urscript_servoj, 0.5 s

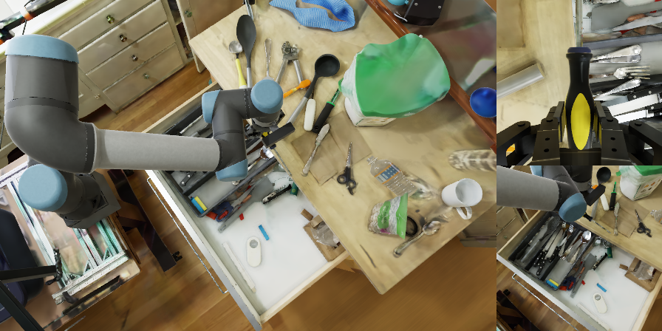R joints -206 -65 99 -125 -90 64, 604 -143 306, 0 1 -100, -100 0 0, 25. Camera 386 -410 1410, 11 18 -98, 85 -53 0
servoj([-3.5938, -1.1260, 1.7295, -2.1754, -1.5670, 1.1147])
rq_move(179)

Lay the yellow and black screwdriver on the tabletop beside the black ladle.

servoj([-3.5327, -1.0162, 1.6991, -2.2470, -1.5655, 1.1558])
rq_move(255)
